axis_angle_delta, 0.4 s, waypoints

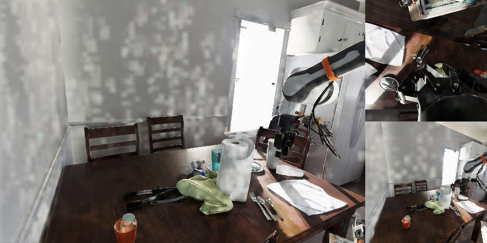R 271 302 303, -7 4 -100, -97 23 8, 55. Camera -564 188 587, 78 59 -22, 61 -79 5

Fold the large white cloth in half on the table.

position: 10.5 -1.9 -6.9; rotation: -0.21 -0.28 -0.94 8.6; gripper: 4.7
